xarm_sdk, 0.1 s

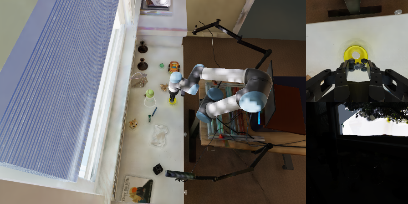R 304 3 76, 0 0 -100, 8 100 0, 35. Camera 397 728 1404, 3 -46 -89, -100 -8 0
arm.set_servo_cartesian([304.2, 3.2, 75.9, -179.8, 0.2, 175.2])
arm.set_gripper_position(350)

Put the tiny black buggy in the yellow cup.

arm.set_servo_cartesian([295.9, -1.6, 55.1, -179.8, -0.1, 175.1])
arm.set_gripper_position(0)
